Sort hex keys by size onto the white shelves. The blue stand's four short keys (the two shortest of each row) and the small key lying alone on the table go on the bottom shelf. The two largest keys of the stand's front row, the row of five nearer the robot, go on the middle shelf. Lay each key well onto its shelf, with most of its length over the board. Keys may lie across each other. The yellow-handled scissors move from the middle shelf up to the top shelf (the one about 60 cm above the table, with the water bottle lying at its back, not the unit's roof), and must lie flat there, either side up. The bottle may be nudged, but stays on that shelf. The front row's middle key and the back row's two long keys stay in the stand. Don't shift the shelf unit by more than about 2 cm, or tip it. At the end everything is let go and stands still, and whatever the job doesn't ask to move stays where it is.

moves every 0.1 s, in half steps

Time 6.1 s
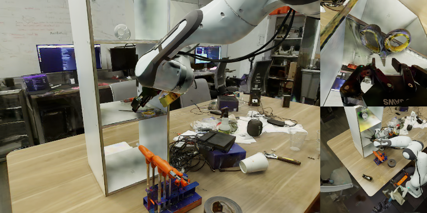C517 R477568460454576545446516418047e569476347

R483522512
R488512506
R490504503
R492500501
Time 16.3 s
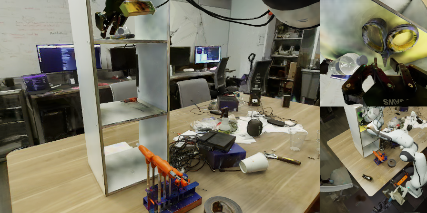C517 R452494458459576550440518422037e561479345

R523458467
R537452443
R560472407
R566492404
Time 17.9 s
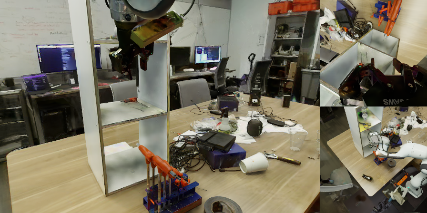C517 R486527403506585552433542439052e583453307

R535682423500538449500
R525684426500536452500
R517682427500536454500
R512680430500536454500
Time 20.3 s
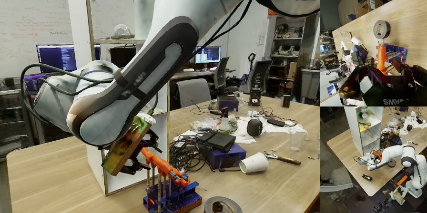C517 R498584384563567540444575464052e555474332

hold
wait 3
R503508502
R509516507
R522530515
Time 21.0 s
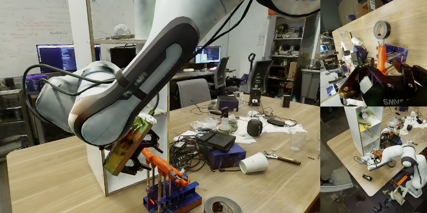C517 R499584384563567540444575463052e555474332

R533544523502502501500
R536548528
R535546530
R525536527506500502500
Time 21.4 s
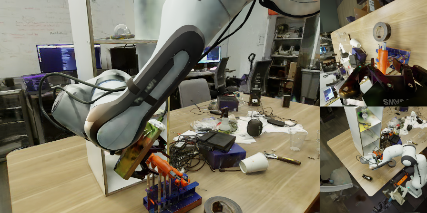C517 R505590386564568537444574462052e556474334

R513528523507498501500
R504518518509498502500
R496512515509498502500
R494510513509498502500
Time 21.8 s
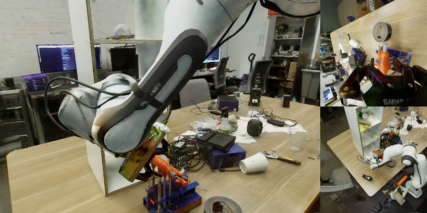C517 R507592387564568537444574462052e557474334

R493508515509500502500
R493508515509500502500
R493508515509500502500
R496508512507500501460
R497508508504500501460
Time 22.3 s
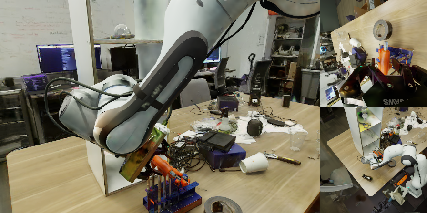C517 R506592389563567539443574464044e557475335

R496508502503500500460
R497504500500500500460
R496500499500500500468
R497498500500500500472
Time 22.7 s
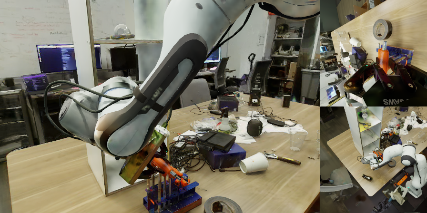C517 R506593389563567539443574464027e556475334

R497498500500500500473
R497498500500500500473
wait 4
R501484498
R504470495
R505444494
R508420493
R508398493
R509384492
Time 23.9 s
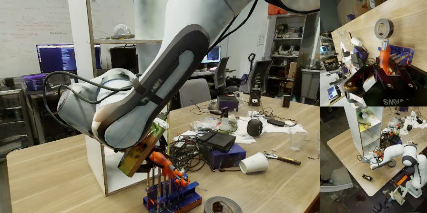C517 R506587390563567540443574465027e558472332

R510380490
R511380489
R513372487
R513362487495500496490
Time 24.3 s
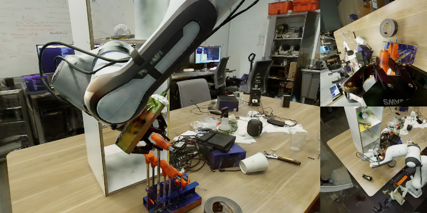C517 R505572390562567541442574466027e562467327

R514340486494500495490
R515322484494500495490
R516310482494500495490
R516306482492498497490
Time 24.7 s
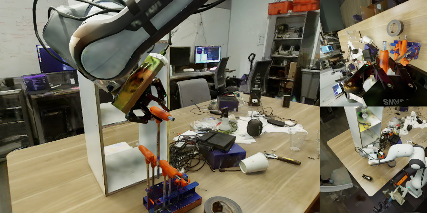C517 R505551391563566541442575467027e567462322

R518334481492498497490
R516364482492500497490
R516416482492500497490
R514458483491500495490
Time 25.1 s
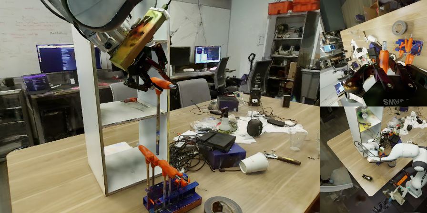C517 R505528390562567542442574467027e571459316

R512484484492500494490
R512492484492500494490
R511494486492500494490
R511494486494500495490
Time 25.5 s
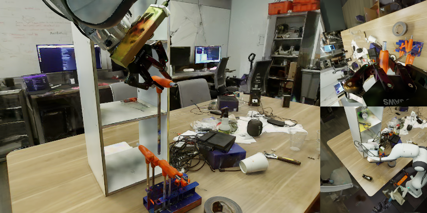C517 R506528389563566541443575466027e571459316

R509494489492500497490
R506494492
R502494497
R502496501
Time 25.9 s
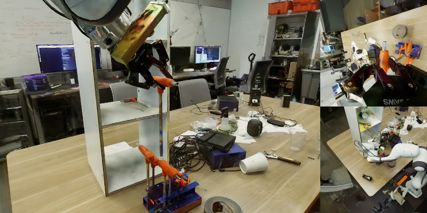C517 R506527388563567539444575464027e571459316

hold
hold
hold
hold
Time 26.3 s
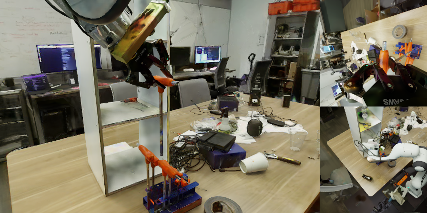C517 R507527388563567539444574464027e571459316

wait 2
R499498514502510514490
R496496530502522527490
R492490562505542552490
R488486590507558572490
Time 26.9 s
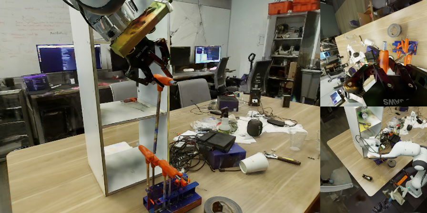C517 R506527390560573533434568468027e572459317

R485480606507570585490
R485476613509574589490
R471484612509576589490
R456492611509578589490
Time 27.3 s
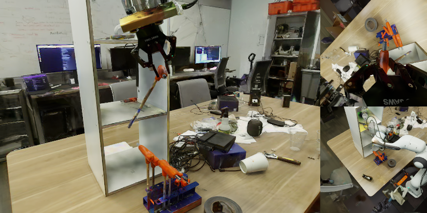C517 R504524409527595516404527502027e578458321

R431510614508578587490
R413524620506580589490
R400550620506574583490
R394572618505566578490
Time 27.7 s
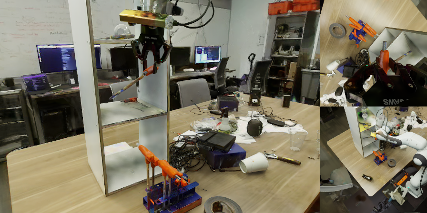C517 R491525427488598516409482537027e580459326

R397598605509552566490
R399614593511538557490
R405628578514526547490
R410636569517516539490
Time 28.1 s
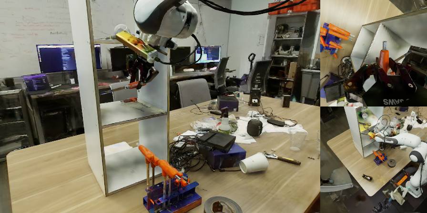C517 R478539440466591524423458549027e578463334

R413634562518512535490
R414630554518508532490
R426608546513506526490
R438588540511504519490
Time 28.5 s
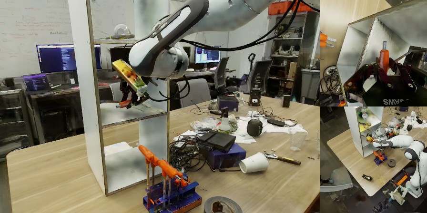C517 R467560448454583532432444548027e572473345

R451556533509502512490
R461532527507502508490
R471512521506502505490
R480502515506500505490
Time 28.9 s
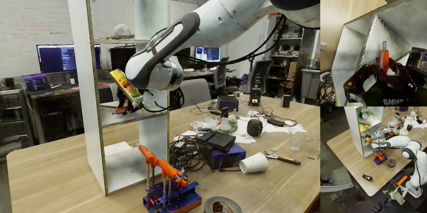C517 R462567451451580533435441547027e568479350

R486500512506502502517
R490500510506502502517
R491502508506502502517
R492506507504502501510
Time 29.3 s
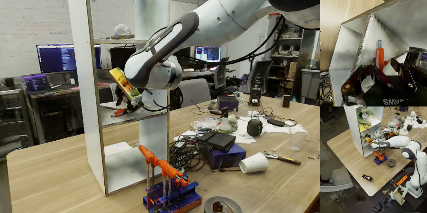C517 R461566452450579535436439546043e568480350

R495512503
R497514500
R499510502
R502506501
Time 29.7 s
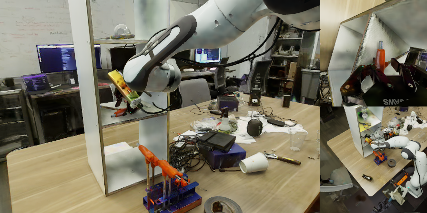C517 R461568452450579536435439546043e567480350

hold
hold
hold
hold
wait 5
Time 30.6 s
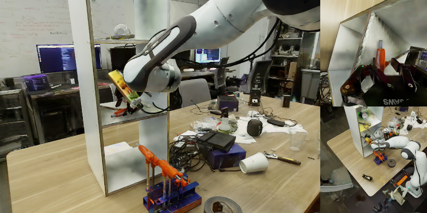C517 R461568453450579536436439546043e566480350

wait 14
R509484492
R518468484
R546452452
R572442419
R593456385503494487500
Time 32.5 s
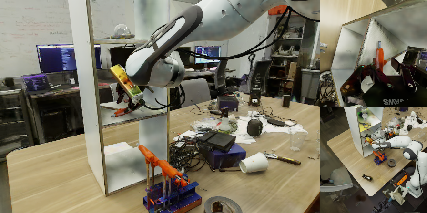C517 R464562447450579535436439547043e570474345

R605474361508486473500
R598506356516472447508
R591532363522462423508
R578544375523458409505
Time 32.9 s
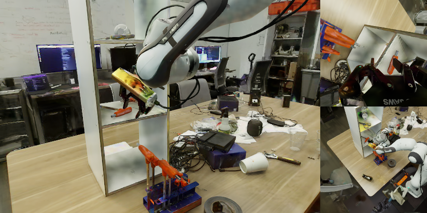C517 R475562430464586535420452535052e574464332

R566546387523456406500
R559546396519454405500
R556546404514452404500
R552546408504450404500
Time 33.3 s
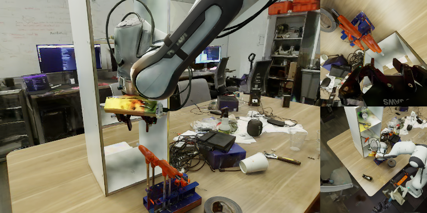C517 R485572408506592538400503508052e571461323

R547544412497450404500
R537544417488448402500
R528550420481448401500
R523558426476450402500
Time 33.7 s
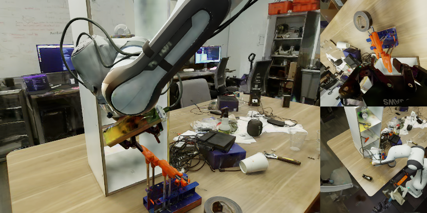C517 R494577393538584538412545488052e565463321

R520564432473452405500
R522568472480464431500
R524570509486476456500
R515550527492486478500
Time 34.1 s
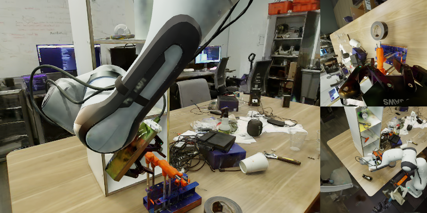C517 R501588383562568539440573468052e553471323

R505526532494492488500
R493506525497492495500
R487498520497492498500
R485498516498492496500
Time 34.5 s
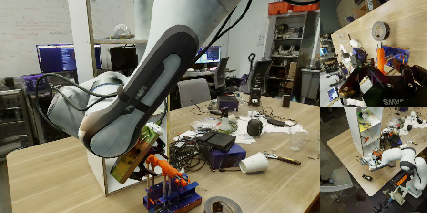C517 R503590385563567539442574466052e552473324

R486500514498494496500
R489502511500494497500
R491506508
R495506506
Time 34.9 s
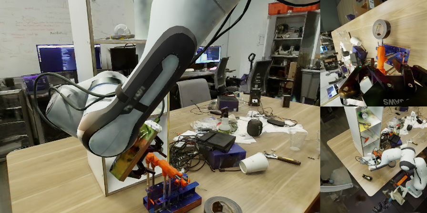C517 R501589387563567540444574464052e551473325

R496506502
hold
hold
hold
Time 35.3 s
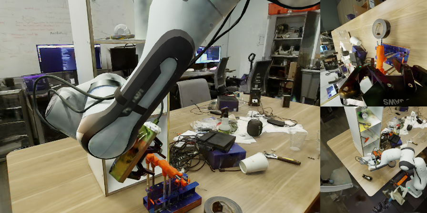C517 R501590387563567540444575464052e550474325

hold
hold
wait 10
R509504502
R515510507
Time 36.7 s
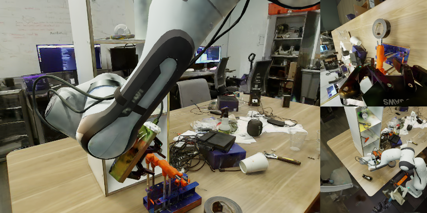C517 R501590387563566540444575464052e550474325

R530526516
R541540525
R543550526
R542554528
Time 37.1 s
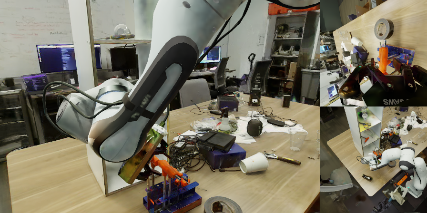C517 R507593390564565540446576465052e551474326

R530548521
R519540515498500506500
R508530506499500507500
R500524503499500507500
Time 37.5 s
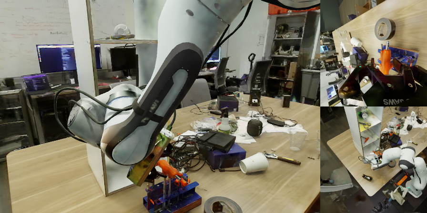C517 R510596392565565540446576464052e551475327

R497520500
R497518500
R497518500
R499518502
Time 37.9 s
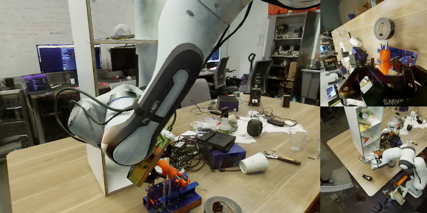C517 R510597392564566540445575464052e551475327

R499514502499500504460
R500510500500500503460
R498506499500500500460
R497504498500500500460
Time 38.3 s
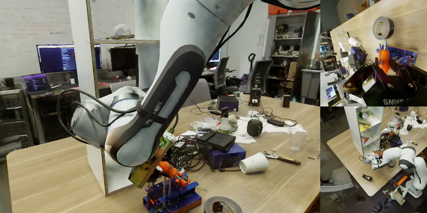C517 R510599393563567540444574464029e552475328

R497502498500500500468
R498500499500500500473
R498500499500500500473
R498500499500500500473
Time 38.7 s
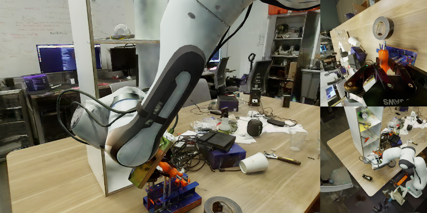C517 R510599393563567540444574464027e552474328

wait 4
R501486496
R503470492
R506446492
R506420492
R506398492
R509386492
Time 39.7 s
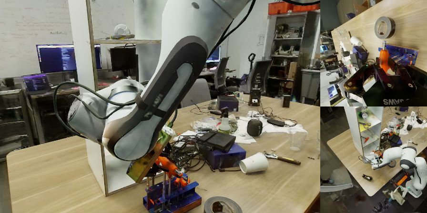C517 R509592392563566541444575465027e554472326

R512382491
R515382491494500498490
R516372492494500498490
R517364491492500497490
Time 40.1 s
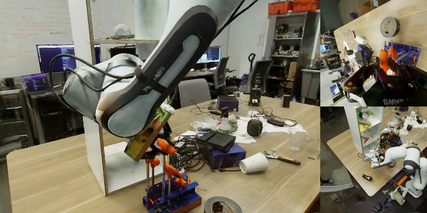C517 R509577393562566542443575466027e559467322

R516342490492502497490
R516324490491502498490
R513310490491500498490
R513304487491500498490
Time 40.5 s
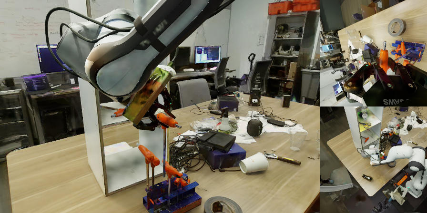C517 R509553393563565543444576467027e566461317

R513332487491500498490
R511362486490500500490
R511416486488500499490
R510456487490500497490
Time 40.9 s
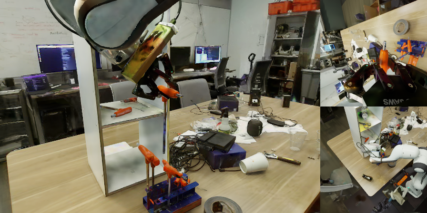C517 R510534393562566543443575467027e572458313

R509480489490500497490
R509490489490500497490
R509490489490500497490
R509490489490500497490
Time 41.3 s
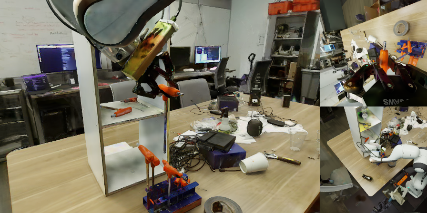C517 R510534392562566542443575466027e572458313

R506490492492500497490
R504490495
R501492498
R500496500
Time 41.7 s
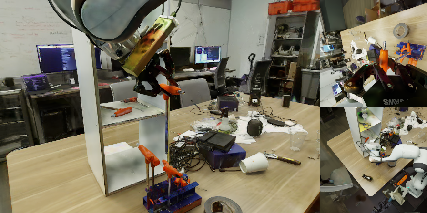C517 R511533391563567540444575464027e572458313

hold
hold
hold
hold
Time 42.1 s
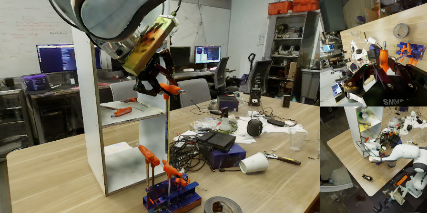C517 R511532392563567540444575464027e572458313

R491492518500510513490
R483482538501522528490
R463464576502540552490
R446452610503556574490
